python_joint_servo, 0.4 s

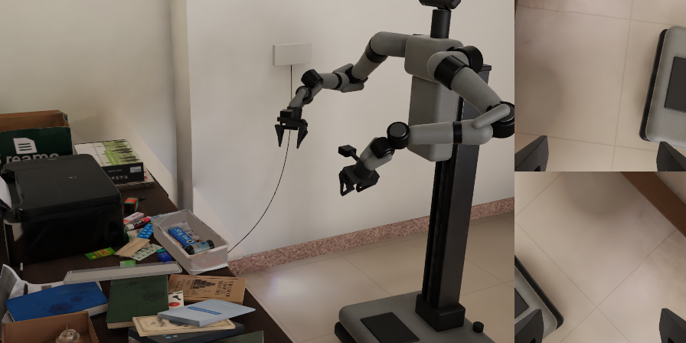R joints -5 55 -11 -134 14 65 -43, 489 -182 185, 31 39 -87, 78 -62 0, 63. L joints 4 68 -12 -132 5 30 -59, 426 173 134, 9 -52 -85, -98 -18 1, 58. Torso joints 697. Base. Camera 1284 1716 832, -31 -89 -34, -94 33 0
right.servo_j([-0.092, 0.961, -0.186, -2.338, 0.249, 1.130, -0.749])
right.gripper.move(0.063)
left.servo_j([0.063, 1.187, -0.202, -2.305, 0.094, 0.529, -1.027])
left.gripper.move(0.058)
torso.move(0.697)
base.move(0.000, 0.000, 0.000)

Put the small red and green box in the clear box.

base.move(0.019, 0.000, 0.000)
